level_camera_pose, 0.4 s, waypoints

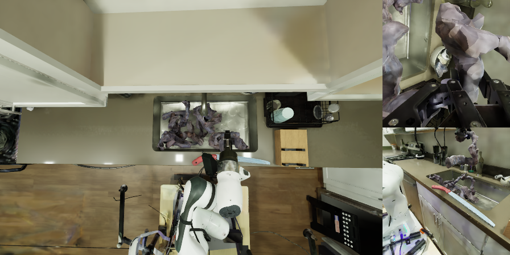R 125 785 39, 10 65 76, -15 -74 65, 29. Camera 1150, -6 99 10, 100 6 0
R531696260510565576485426565029

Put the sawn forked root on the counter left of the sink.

R511698260504565576482426564000
